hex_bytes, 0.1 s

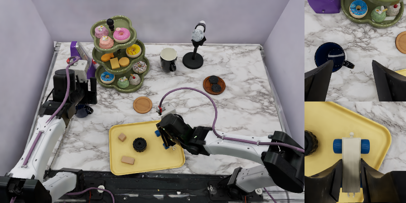R 59 885 371, -38 71 59, 85 1 53, 31. L -257 764 496, 7 58 81, 100 1 -10, 71. Camera 955, 0 86 51, 100 0 0

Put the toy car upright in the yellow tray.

7EB7E28068087F87F7FFF80080080080080080028D
